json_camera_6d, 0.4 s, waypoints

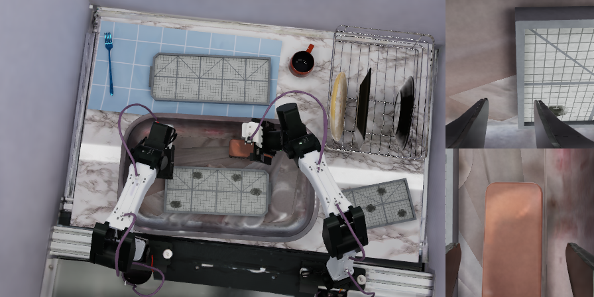R 81 -11 1412, -82 4 58, 6 -99 15, 71. L -186 75 1430, 2 6 100, 100 5 -2, 33. Camera 1505, 0 -14 -99
{"right": {"position": [0.081, -0.011, 1.412], "rotation": [-0.576, -0.159, -0.802, 0.059, -0.986, 0.154], "gripper": 0.071}, "left": {"position": [-0.186, 0.075, 1.430], "rotation": [0.050, -0.997, 0.062, 0.999, 0.049, -0.019], "gripper": 0.033}}

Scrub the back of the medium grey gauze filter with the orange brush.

{"right": {"position": [0.082, -0.001, 1.464], "rotation": [-0.585, -0.183, -0.790, 0.083, -0.983, 0.166], "gripper": 0.072}, "left": {"position": [-0.180, 0.094, 1.456], "rotation": [0.043, -0.996, 0.073, 0.999, 0.041, -0.018], "gripper": 0.034}}
